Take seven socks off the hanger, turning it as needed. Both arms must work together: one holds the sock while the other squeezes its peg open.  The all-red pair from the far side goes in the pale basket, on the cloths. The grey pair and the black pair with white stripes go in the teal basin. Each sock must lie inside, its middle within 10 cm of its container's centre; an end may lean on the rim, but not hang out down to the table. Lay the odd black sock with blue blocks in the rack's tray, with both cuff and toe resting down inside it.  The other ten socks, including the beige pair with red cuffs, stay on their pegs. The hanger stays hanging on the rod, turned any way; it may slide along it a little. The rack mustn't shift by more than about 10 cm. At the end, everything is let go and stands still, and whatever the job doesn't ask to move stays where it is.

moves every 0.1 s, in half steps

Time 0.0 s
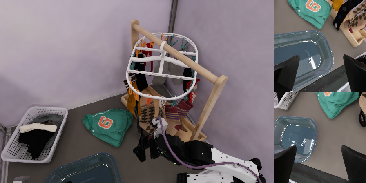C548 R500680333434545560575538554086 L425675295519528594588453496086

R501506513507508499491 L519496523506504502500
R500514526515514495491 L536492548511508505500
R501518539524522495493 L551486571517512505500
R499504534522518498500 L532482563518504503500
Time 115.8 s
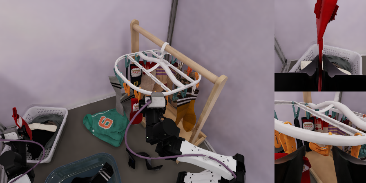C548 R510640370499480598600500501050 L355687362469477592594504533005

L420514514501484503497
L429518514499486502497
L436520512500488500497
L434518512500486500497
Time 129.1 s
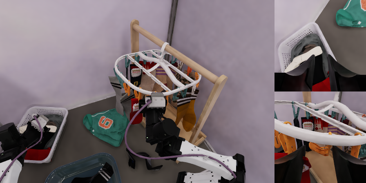C548 R510640370499480598600500501050 L386690362530539587581538455024

L585474473503520471500
L601470471505522467500
L583464478506518476500
L582456480508520475500
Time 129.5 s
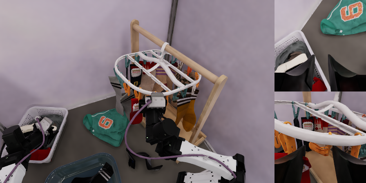C548 R510640370499480598600500501050 L397689359541535584581528449024

L580456479509520473500
L595462475508522471500
L576466478507518477500
L578460479508520475500
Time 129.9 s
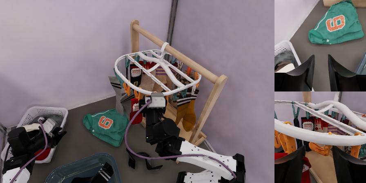C548 R510640370499480598600500501050 L409687356551528581579520443024

L578458479509520473500
L593460474508522471500
L576464480507518477500
L574458479507518477500
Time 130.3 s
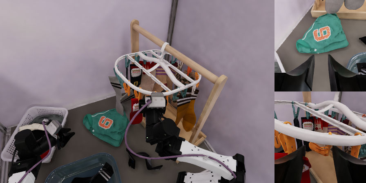C548 R510640370499480598600500501050 L420684354561520577576512436024

L574456479508518475500
L590460472508520471500
L572464478507518477500
L571458480508518475500
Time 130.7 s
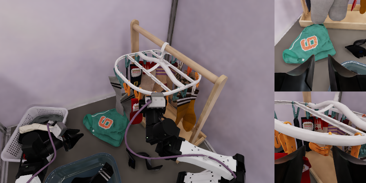C548 R510640370499480598600500501050 L431682351569512571571505430024

L570454482509516473500
L586456475508520471500
L596456477509522469500
L595448486511522468500
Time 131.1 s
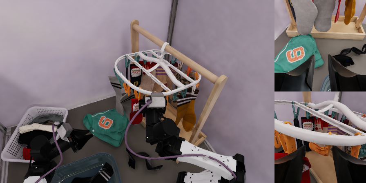C548 R510640370499480598600500501050 L445679348577501564564497423024

L586450492511520468500
L585458510508520466507
L580472522503518467507
L575474529503514467505
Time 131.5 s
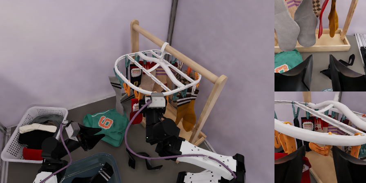C548 R510640370499480598600500501050 L459676348584488553552491415030

L548470525505508474500
L537456526509504478506
L530448528511502479506
L531450530510502480500
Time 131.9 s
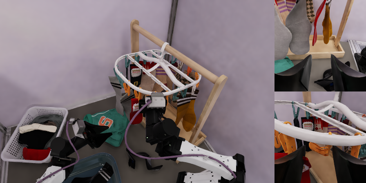C548 R510640370499480598600500501050 L466676350586480548546487412036

L531458528508504482500
L524464525507502483500
L519464523506500485500
L517466522505500487500
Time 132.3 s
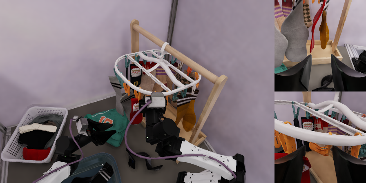C548 R510640370499480598600500501050 L470674352586475544542486410036

L517466522505500487500
L518468525505498487500
L516472524503498488500
L511474520502496490500
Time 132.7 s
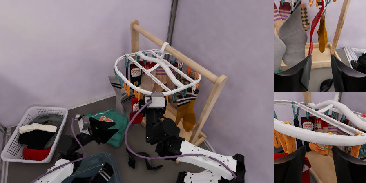C548 R510640370499480598600500501050 L472673353586472542540485409036

L504474517503496493500
L499476517503494493500
L499478517502494494500
L499478517502494494500
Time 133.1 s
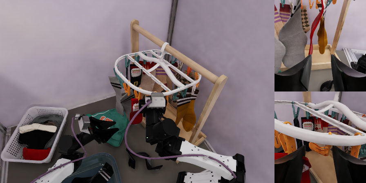C548 R510640370499480598600500501050 L472672354586470542540486409036

L500484515502496496500
L502492510
L502500505
L501504503
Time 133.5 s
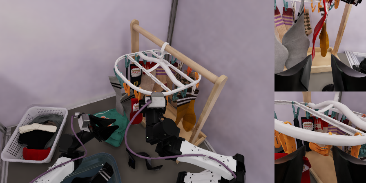C548 R510640370499480598600500501050 L472670355584468543541486410036

hold
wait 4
L524500516
L546502535
L567502547
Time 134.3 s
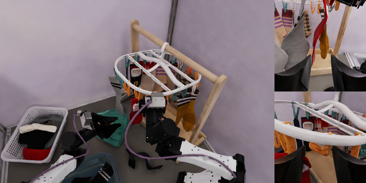C548 R510640370499480598600500501050 L476669358585468542540486409036

L573510552
L566508549
L557502545497494501500
L551496539499494502500
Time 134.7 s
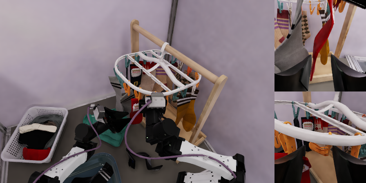C548 R510640370499480598600500501050 L488669365585468541539485409036

L548494535499494502500
L549494533498494504500
L547496533498494504500
R500502474 L531502524498496504464
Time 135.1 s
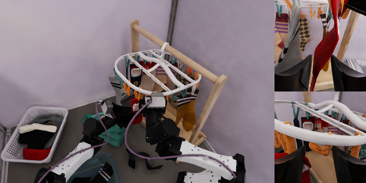C548 R510640370499480598600500501050 L496666369585467542539485409030

R501504451 L515508515498496504464
R503506430 L503512508498496504477
R513500423 L497510507
R540506435498502504500 L501524513
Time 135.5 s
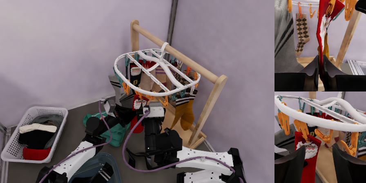C548 R507642360495479598600499505050 L497667370585468543540484410005

R557518446495498502500 L507542520
R573530455491492501500 L511556526
R577528456490488502500 L514566528
R551518471494490500500 L524556516
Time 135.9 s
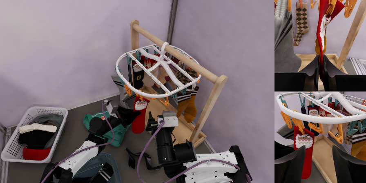C548 R517645352490482598599504511050 L499675374584470544541483410005

R521514485496496494500 L532540502504498500496
R504506495499500491500 L545516486506496500496
R491508496501500487500 L553500472509496499496
R488506497501500487500 L558498470508494501496
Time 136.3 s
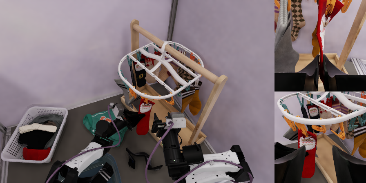C548 R520646352491483598599506511050 L506678373584469545542483411005

R488504497500498489500 L555502471506492502496
R490504498501498492500 L535504484504492502496
R494502498500498494500 L528508490501492503496
R494502498 L524510495499492502496
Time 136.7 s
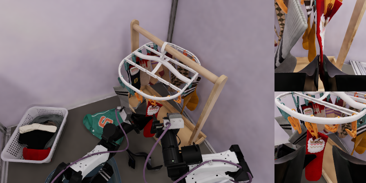C548 R519646351490484598599503511050 L513677369583468546543485411005

R496500498 L526510496498492504496
L521512496498496504496
L521514496
L517514501498496504496
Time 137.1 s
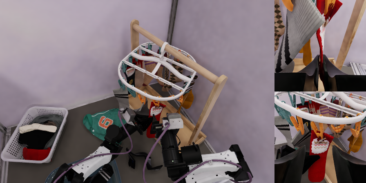C548 R519647351489484598599501511050 L516677368582467547545486412005

L518516503498496504496
L521518502498496506496
L522518498498496506496
L522518498496496505496
